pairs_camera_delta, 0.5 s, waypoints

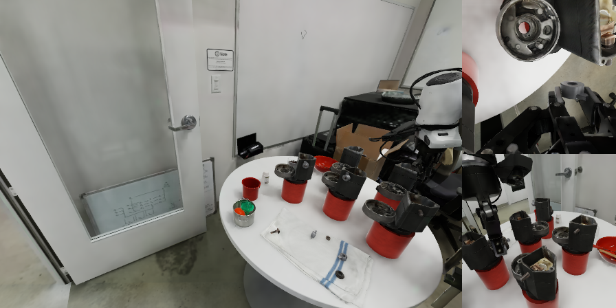R 687 73 661, 32 81 49, 88 -44 15, 22. Camera 607, 2 -89 -46

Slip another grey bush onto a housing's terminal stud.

position x=+54 y=+12 z=+13 rotation rx=-1.8 ry=-6.5 rz=-4.9 grip=-22
